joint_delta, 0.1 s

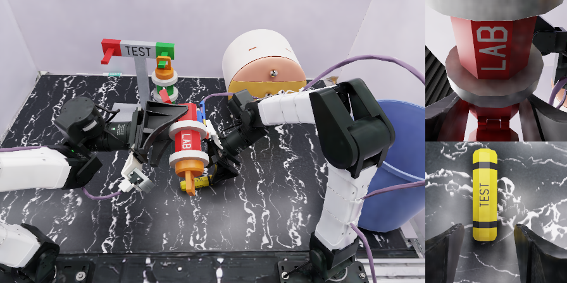R joints 27 104 63 -36 -49 -73, 264 -54 47, -20 74 -64, 96 27 1, 49. L joints -35 69 27 56 59 97, 199 15 293, -8 -99 13, 33 -15 -93, 46. Camera -254 -10 708, 69 -6 -72, -2 -100 6

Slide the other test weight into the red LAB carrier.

R502517469544499505501 L500500500500500500454
